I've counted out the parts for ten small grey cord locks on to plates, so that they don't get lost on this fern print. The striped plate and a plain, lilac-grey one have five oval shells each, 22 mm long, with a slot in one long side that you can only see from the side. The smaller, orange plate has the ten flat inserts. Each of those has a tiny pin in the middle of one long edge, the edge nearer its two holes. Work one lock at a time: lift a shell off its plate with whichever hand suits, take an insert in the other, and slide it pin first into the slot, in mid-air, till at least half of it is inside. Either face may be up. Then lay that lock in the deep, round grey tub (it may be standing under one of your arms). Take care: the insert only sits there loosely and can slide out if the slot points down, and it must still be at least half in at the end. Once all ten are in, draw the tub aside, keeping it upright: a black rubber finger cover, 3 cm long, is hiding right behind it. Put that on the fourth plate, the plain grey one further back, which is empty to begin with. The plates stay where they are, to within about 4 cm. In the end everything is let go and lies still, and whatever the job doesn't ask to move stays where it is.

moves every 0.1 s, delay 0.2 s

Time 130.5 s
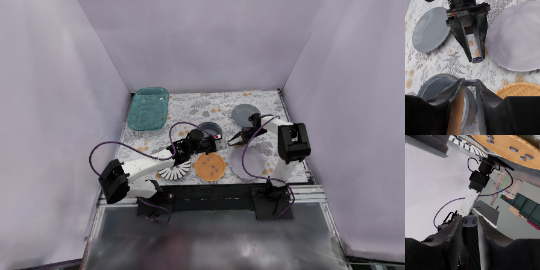C559 R530703357414548483539541418020 L521683349587534535520541411015

R488475506495507508490 L509477506502501489490
R490477504498503507490 L508477506503501489490
R490478502500501506490 L508478505503501490490
R491478498501500505490 L508480505502501490490
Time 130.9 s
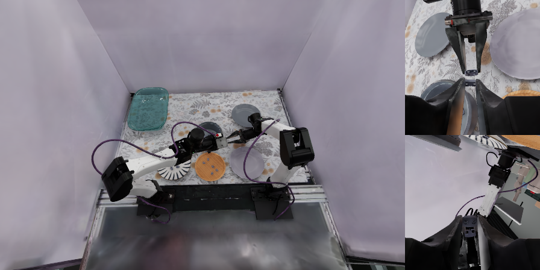C559 R527699359411544489528533410020 L523683351588531536521541411015

R491477497502499505490 L507482505502501491490
R492477495502499505490 L507482506502501491490
R494480496502499505490 L506481504502501491490
R495483497502499505490 L506480503502501491490
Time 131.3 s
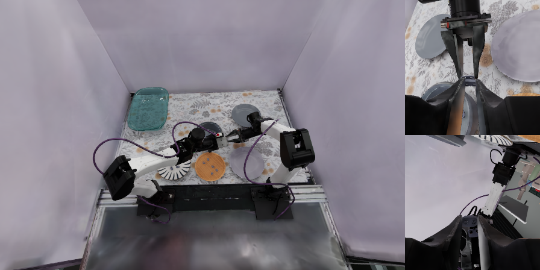C559 R525697359411543489527532409020 L524684352588530536522541412015

R497485497503499505490 L505478502502501491490
R497487497503499505490 L504478502502501491490
R497487497503498505490 L504479501502501491490
R497486497503498505490 L504479502502501491490
